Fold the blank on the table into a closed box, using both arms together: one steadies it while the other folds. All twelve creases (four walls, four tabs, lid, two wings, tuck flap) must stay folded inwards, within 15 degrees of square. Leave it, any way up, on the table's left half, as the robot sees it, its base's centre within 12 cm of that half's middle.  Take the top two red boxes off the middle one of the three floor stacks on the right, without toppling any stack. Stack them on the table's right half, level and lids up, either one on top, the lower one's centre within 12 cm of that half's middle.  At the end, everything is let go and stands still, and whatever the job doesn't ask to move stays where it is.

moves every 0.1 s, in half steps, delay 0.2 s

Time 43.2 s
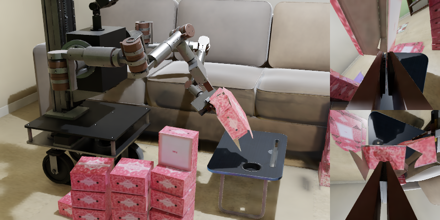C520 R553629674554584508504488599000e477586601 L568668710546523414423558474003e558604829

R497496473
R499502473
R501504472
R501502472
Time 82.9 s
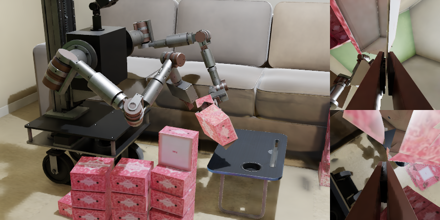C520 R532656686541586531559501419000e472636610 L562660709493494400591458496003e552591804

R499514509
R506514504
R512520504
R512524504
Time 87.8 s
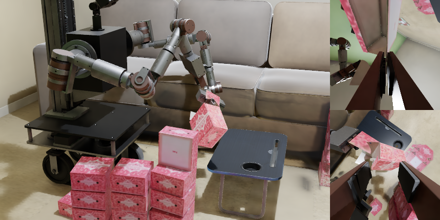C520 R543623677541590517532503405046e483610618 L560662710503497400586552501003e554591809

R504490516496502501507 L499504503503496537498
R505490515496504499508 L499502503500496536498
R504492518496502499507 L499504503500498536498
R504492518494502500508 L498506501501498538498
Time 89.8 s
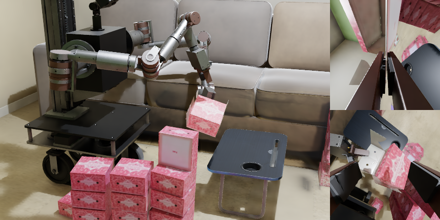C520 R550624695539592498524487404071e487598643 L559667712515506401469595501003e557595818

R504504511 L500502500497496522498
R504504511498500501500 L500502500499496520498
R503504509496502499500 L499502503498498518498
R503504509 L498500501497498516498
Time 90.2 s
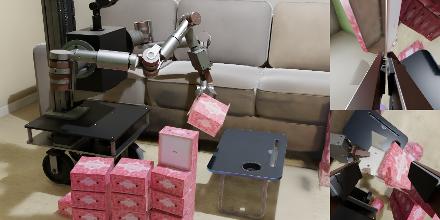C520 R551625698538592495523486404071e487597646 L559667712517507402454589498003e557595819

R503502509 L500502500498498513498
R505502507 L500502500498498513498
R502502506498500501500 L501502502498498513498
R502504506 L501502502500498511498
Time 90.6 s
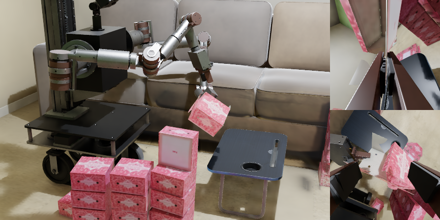C520 R552626699539592494522484404071e487596649 L559668712518507402445584496003e557596820

R502502506 L500500500499498509498
R501502504e500486500 L500500500499498509498
R501502504498502501500e500484500 L500502500499498509498
R503500501 L500500500498498507498
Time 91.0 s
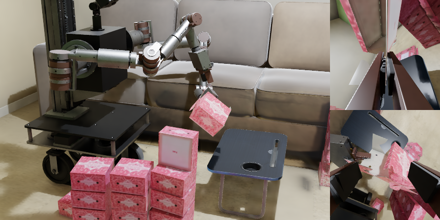C520 R552627701539592493522483404071e486595650 L559668713518508402439579495003e557596821

R503500503 L500500500498498507498
R501500504 L501502502499500509498
R501502504 L501502502501500508498
R501502504498500501500 L500500500500498506498
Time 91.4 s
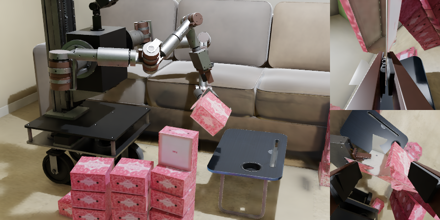C520 R553627701538592492521483404071e486594651 L559669713519508402435575494003e557596822

R501502504 L500500500498498507498
R501502504 L500500500499498509498
R501502504 L500500500499498509498
R503500503497502499500 L500500500499498509498
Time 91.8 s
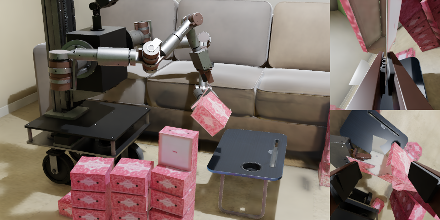C520 R553627702538592491521482404071e486593652 L559669713519509402431572493003e557596822

R503500503 L501502502498500507498
hold
Re501492496
Re500492494
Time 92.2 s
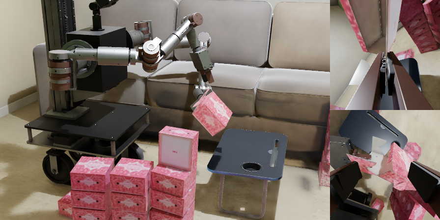C520 R553627703538592490521481404071e486593653 L559669713520510402428569492003e557597823

hold
hold
hold
R503504509498500501500 L500502500499496515498
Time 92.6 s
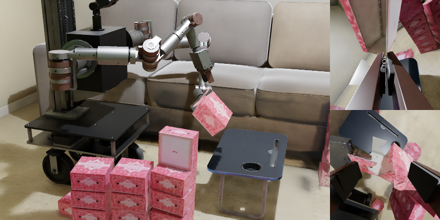C520 R553627703539592490521481404071e486591654 L559669713520510402428569492003e558597823

R506508517496502501500 L498504501497494533498
R507510521496502501500 L496504501496494537498
R510510522496502501500 L499504503496494536498
R510514516496502501500 L499504503497496527498
R510520509 L499502503500498517498
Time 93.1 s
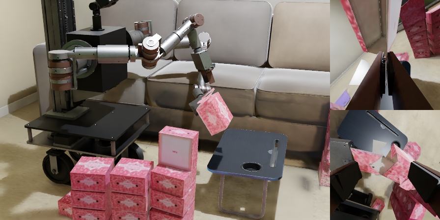C520 R555630706537592487519478404071e485590659 L558670713521512403413547487003e558597825

R511524507497500499500 L500502500499498515498
R506516504 L500500500499498509498
R504516501
R509522497
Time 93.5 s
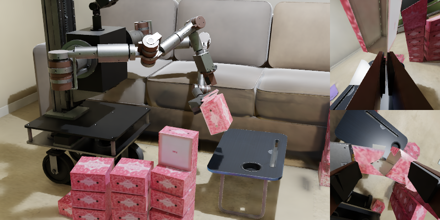C520 R558633708538591485518477405071e484590663 L558671714521514403408537486003e558598826

R511526494 Le502510512
R509526497 Le501512515
R509526497e499500503
R509526497e499500503
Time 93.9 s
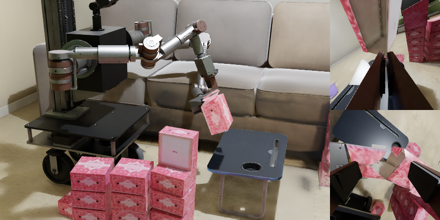C520 R560638707538591485518477405071e484592663 L558671714521514403408536485003e558598827

R507516495
R507518495
R509520495
R507518495
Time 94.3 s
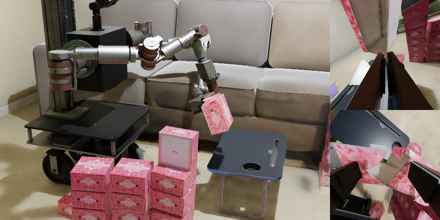C520 R562642707538591485518477405071e484593663 L558671714521514403408536485003e558599828

R506516498 Le500510513
R502508499 Le500510513
hold
R495492493500500500464
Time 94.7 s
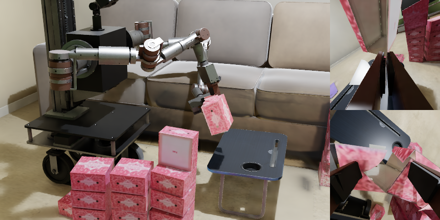C520 R563645706538591485518477405071e484595662 L558671714521515403408536485003e558600829

R491484486500502500464
R490480484500502500485
R489480483
R489480483
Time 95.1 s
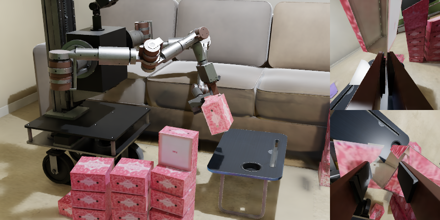C520 R561643704538591484518476405038e485595660 L558671714521514403408536485003e558600829

R491482486
R493490481500500500463
R493496475500500500463
R492500473500500500485 Le501508510
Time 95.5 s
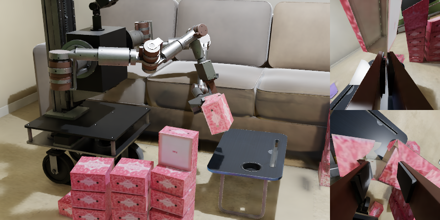C520 R559640701538591484518476405016e486595655 L558671714521514403408536485003e558600830

R494500472 Le500510511
R494498472
R492498473
R492498473
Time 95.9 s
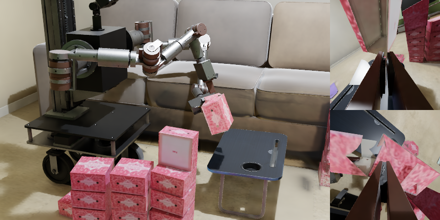C520 R557639695538591484518476405000e486596649 L558671714521514403408536485003e558601831

R494498472
R494502472
R494506472
R496506472
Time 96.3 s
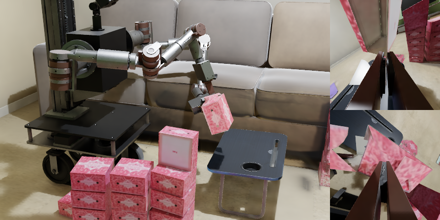C520 R556638689538591484518476405000e487598642 L558671714521514403408536485003e558601831

R496506472
R494506472
R496506482
R503514490 Le501508508
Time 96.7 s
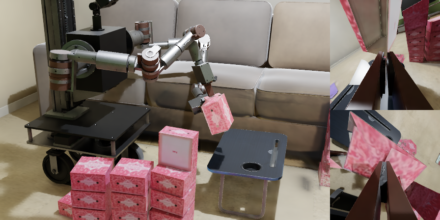C520 R555639683538591484518476405000e487600637 L558671714521514403408536485003e558601831

R507520495 Le500508511
R508518497
R505516496
R501510497
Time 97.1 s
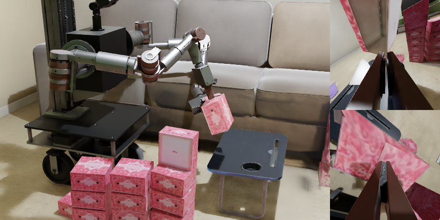C520 R555643682538591485518476405000e486602635 L558671714521514403408536485003e558602832

hold
R489494500
R478490499
R477488500
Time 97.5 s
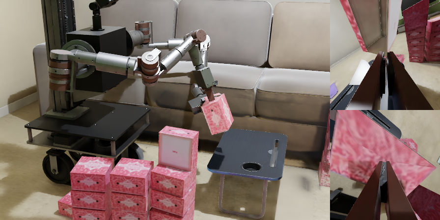C520 R555643682538591484518476405000e486602634 L558671714521514403408536485003e558602832

R477488500
R477488500
R478490499
R478498497
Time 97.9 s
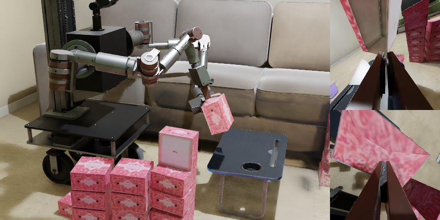C520 R550641682538591484518476405000e486603632 L558671714521514403408536485003e558602832

R477506495
R475510494
R475510494
R475510494
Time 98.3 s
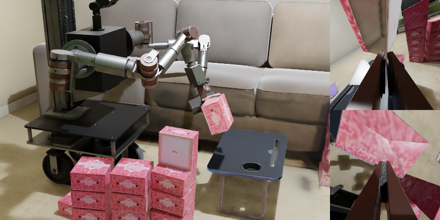C520 R545641681538591484518476405000e486604629 L558671714521514403408536485003e558602832

R475508494
R475508494
R475510494
R485518495 Le501508508
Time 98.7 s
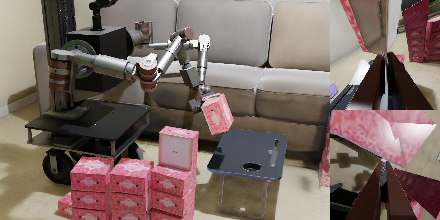C520 R539643680538591484518476405000e485607626 L558671714521514403408536485003e558602833

R494526494 Le499508509
R495528493
R495526493
R493526492
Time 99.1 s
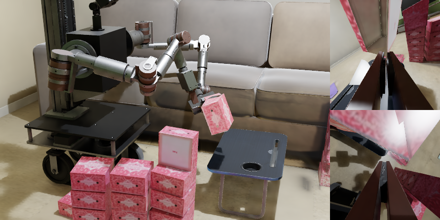C520 R536647679538591485518476405000e484610624 L558671714521514403408536485003e558603833

R495524493
R510516492
R521510493
R524508491
